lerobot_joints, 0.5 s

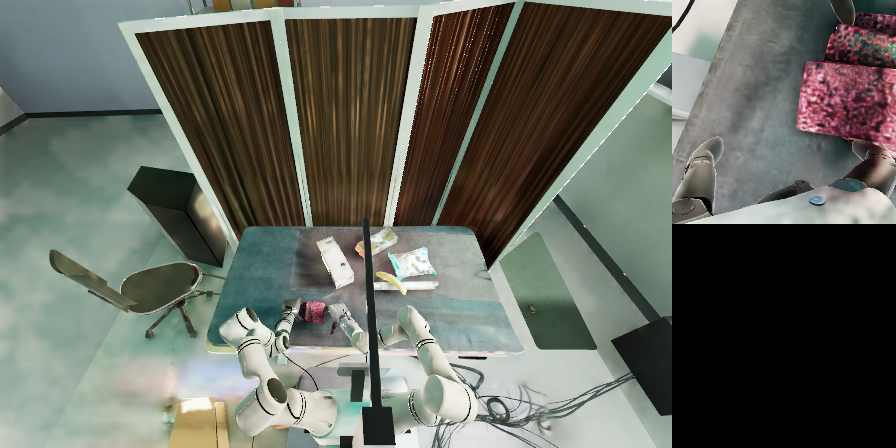R joints 80 -116 20 -75 -5 55 -42, 372 104 11, -22 42 -88, 95 29 -10, 103, tips 8 69 147, 5 159 141, -12 82 91, -28 84 84, -47 84 82. L joints -58 -85 9 -92 19 61 28, 419 235 9, -1 -43 -90, 100 2 -2, 39, tips 6 89 127, 22 122 143, 23 87 85, 38 85 72, 55 86 65. Camera -107 30 1246, 67 2 -74, 0 -100 -3
{"right_j1.pos": 79.8, "right_j2.pos": -115.5, "right_j3.pos": 20.4, "right_j4.pos": -75.2, "right_j5.pos": -4.7, "right_j6.pos": 54.5, "right_j7.pos": -41.9, "right_grip.pos": 100, "right_thumb_x.pos": 8.3, "right_thumb_y.pos": 69.2, "right_thumb_z.pos": 146.6, "right_index_x.pos": 4.6, "right_index_y.pos": 159.4, "right_index_z.pos": 141.2, "right_middle_x.pos": -11.6, "right_middle_y.pos": 82.2, "right_middle_z.pos": 91.2, "right_ring_x.pos": -28.5, "right_ring_y.pos": 84.1, "right_ring_z.pos": 83.7, "right_little_x.pos": -47.3, "right_little_y.pos": 84.2, "right_little_z.pos": 81.6, "left_j1.pos": -57.5, "left_j2.pos": -85.5, "left_j3.pos": 9.4, "left_j4.pos": -92.1, "left_j5.pos": 19.3, "left_j6.pos": 61.4, "left_j7.pos": 28.4, "left_grip.pos": 38, "left_thumb_x.pos": 5.9, "left_thumb_y.pos": 89.1, "left_thumb_z.pos": 127.1, "left_index_x.pos": 22.2, "left_index_y.pos": 122.2, "left_index_z.pos": 143.0, "left_middle_x.pos": 23.0, "left_middle_y.pos": 87.4, "left_middle_z.pos": 85.1, "left_ring_x.pos": 37.8, "left_ring_y.pos": 84.8, "left_ring_z.pos": 72.1, "left_little_x.pos": 55.1, "left_little_y.pos": 85.7, "left_little_z.pos": 65.0}

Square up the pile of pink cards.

{"right_j1.pos": 82.5, "right_j2.pos": -115.7, "right_j3.pos": 18.8, "right_j4.pos": -73.6, "right_j5.pos": -3.8, "right_j6.pos": 53.4, "right_j7.pos": -39.6, "right_grip.pos": 100, "right_thumb_x.pos": 8.3, "right_thumb_y.pos": 69.2, "right_thumb_z.pos": 146.6, "right_index_x.pos": 4.6, "right_index_y.pos": 159.5, "right_index_z.pos": 141.2, "right_middle_x.pos": -11.6, "right_middle_y.pos": 82.2, "right_middle_z.pos": 91.2, "right_ring_x.pos": -28.5, "right_ring_y.pos": 84.1, "right_ring_z.pos": 83.7, "right_little_x.pos": -47.3, "right_little_y.pos": 84.2, "right_little_z.pos": 81.6, "left_j1.pos": -58.1, "left_j2.pos": -85.1, "left_j3.pos": 9.2, "left_j4.pos": -93.6, "left_j5.pos": 19.4, "left_j6.pos": 61.4, "left_j7.pos": 28.7, "left_grip.pos": 39, "left_thumb_x.pos": 5.9, "left_thumb_y.pos": 89.0, "left_thumb_z.pos": 127.2, "left_index_x.pos": 22.2, "left_index_y.pos": 122.9, "left_index_z.pos": 143.2, "left_middle_x.pos": 23.0, "left_middle_y.pos": 87.4, "left_middle_z.pos": 85.1, "left_ring_x.pos": 37.8, "left_ring_y.pos": 84.8, "left_ring_z.pos": 72.1, "left_little_x.pos": 55.1, "left_little_y.pos": 85.7, "left_little_z.pos": 65.0}
